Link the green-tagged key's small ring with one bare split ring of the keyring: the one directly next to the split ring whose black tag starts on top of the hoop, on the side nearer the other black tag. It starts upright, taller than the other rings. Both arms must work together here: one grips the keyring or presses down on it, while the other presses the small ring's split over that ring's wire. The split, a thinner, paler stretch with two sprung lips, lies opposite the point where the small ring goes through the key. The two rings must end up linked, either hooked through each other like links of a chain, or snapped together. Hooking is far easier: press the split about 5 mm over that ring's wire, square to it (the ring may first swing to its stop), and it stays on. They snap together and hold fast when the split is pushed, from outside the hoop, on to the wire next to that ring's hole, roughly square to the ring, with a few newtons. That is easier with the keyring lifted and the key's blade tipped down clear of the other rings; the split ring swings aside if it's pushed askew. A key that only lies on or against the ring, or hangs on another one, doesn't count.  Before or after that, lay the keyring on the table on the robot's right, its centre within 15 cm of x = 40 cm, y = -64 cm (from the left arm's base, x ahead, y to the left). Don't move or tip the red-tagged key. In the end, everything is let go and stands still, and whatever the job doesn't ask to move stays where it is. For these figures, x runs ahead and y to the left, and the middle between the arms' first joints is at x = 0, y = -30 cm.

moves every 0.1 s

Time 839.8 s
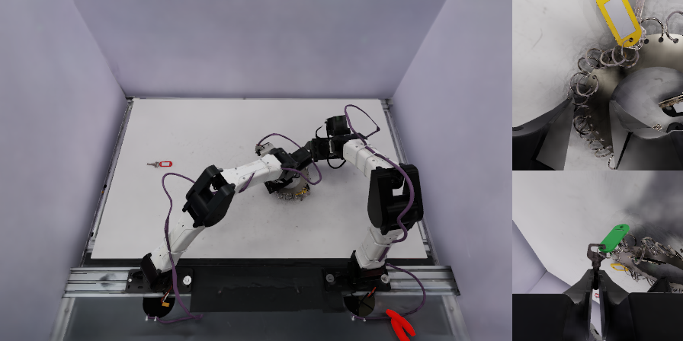C560 R542720399475584549508552415009 L513739375481587545586493550040

R502505494498503499500 L499498500
R502505495498503499500 L498498500
R502504496 L498498500
R501502498 L498498500
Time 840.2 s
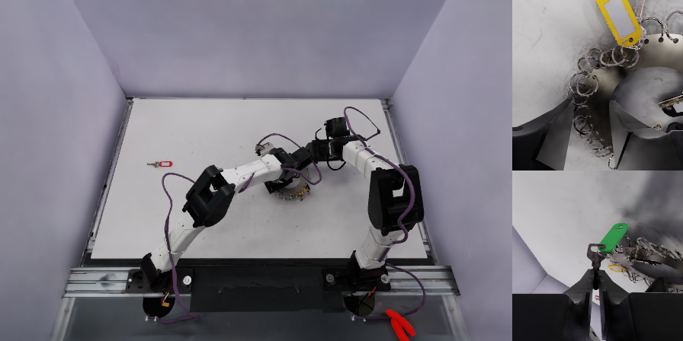C560 R542721398476584548507551414009 L513739375481587545586493550040

L498498500
L498498500
L498498500
L498498500
L499498500
L499498500
L499498500
L500498501
L500498501
L500498501
L500498501
L500498501
L500498501
L500498501
L500498501
L500498501
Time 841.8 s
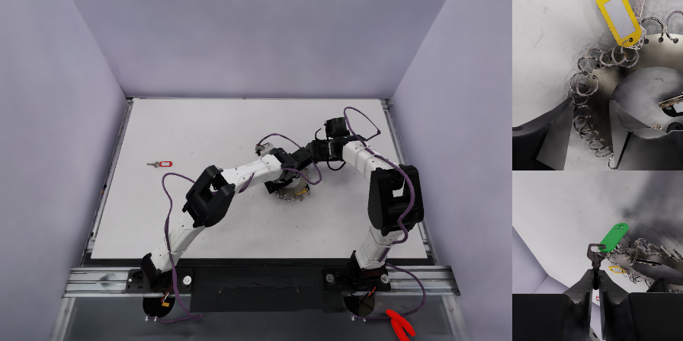C560 R542721398477584548506551414009 L513739375481587546586493550040

hold
L501498501
L501498501
L501498501
R500502497 L502498501
R500504494 L502499501
R500505490 L501499501
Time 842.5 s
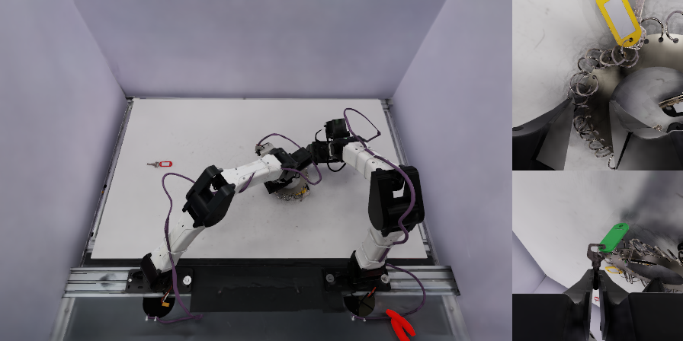C560 R543722396477585547506549413009 L513739375480587546586494550040

R499504490 L501499501
R499501496 L501499501
R497499499504500501500
R497498501504500501500
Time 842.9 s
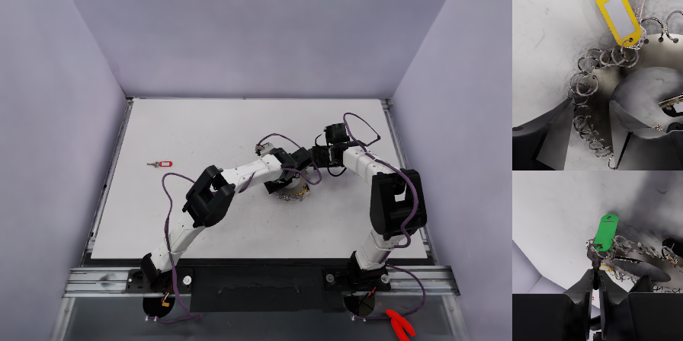C560 R542723392477586546507549413009 L513739375480587546587494550040

R496499499503501501500
R496499498
R496499498
R498500499
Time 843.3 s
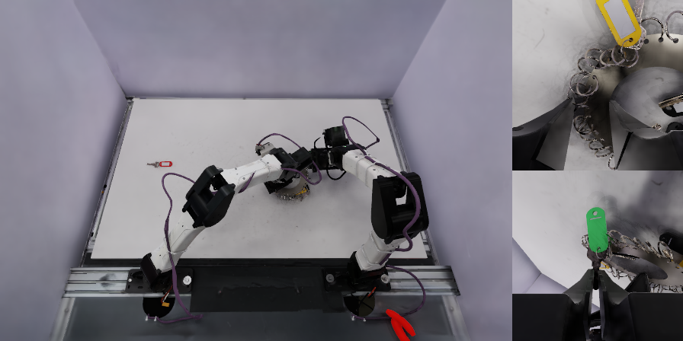C560 R541723391476585547507550414009 L513739375480587546587493550040

R499501500
R499501501
R499502501
R499502501
